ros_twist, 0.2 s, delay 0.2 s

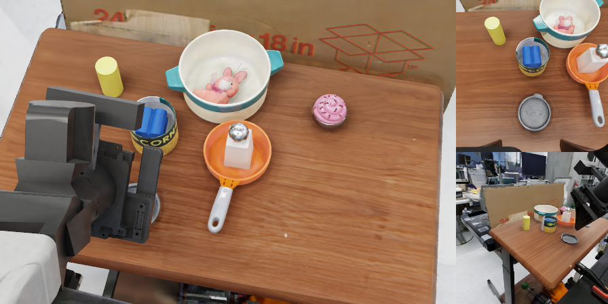R 401 66 90, 59 3 -81, 5 -100 0, 74. Camera 158 -144 798, 44 12 -89, 27 -96 0

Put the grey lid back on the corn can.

twist: {linear: {x: 0.003, y: -0.003, z: -0.056}, angular: {x: -0.03, y: 0.02, z: -0.02}}
gripper: {position: 0.074}
